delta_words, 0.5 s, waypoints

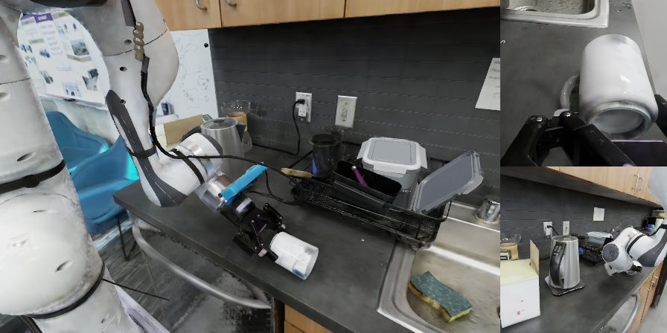R 46 453 444, 73 48 -48, -54 -3 -84, 72. Camera 500, -3 47 88, 100 6 0

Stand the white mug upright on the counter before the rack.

R right 18 down 5 away 13 cw 2 tipright 3 close 40
